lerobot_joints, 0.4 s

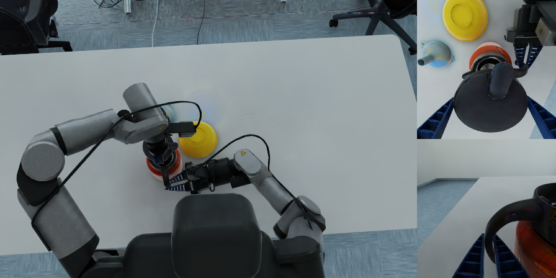R joints -32 -22 43 -63 60 -63 -18, 277 111 97, -19 96 -21, 98 19 -1, 12. L joints -112 57 -98 -100 -69 -71 -72, 376 124 259, 1 -1 -100, -98 -18 -1, 97. Camera 36 -15 1363, 31 -1 -95, -4 -100 0
{"right_j1.pos": -32.4, "right_j2.pos": -22.0, "right_j3.pos": 42.6, "right_j4.pos": -62.8, "right_j5.pos": 60.4, "right_j6.pos": -62.5, "right_j7.pos": -17.7, "right_grip.pos": 12, "left_j1.pos": -112.5, "left_j2.pos": 57.3, "left_j3.pos": -97.8, "left_j4.pos": -99.6, "left_j5.pos": -69.3, "left_j6.pos": -70.5, "left_j7.pos": -71.8, "left_grip.pos": 96}

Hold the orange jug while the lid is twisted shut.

{"right_j1.pos": -32.4, "right_j2.pos": -22.0, "right_j3.pos": 42.6, "right_j4.pos": -62.8, "right_j5.pos": 60.4, "right_j6.pos": -62.5, "right_j7.pos": -17.7, "right_grip.pos": 0, "left_j1.pos": -110.1, "left_j2.pos": 55.9, "left_j3.pos": -99.3, "left_j4.pos": -100.0, "left_j5.pos": -71.6, "left_j6.pos": -67.6, "left_j7.pos": -72.7, "left_grip.pos": 70}
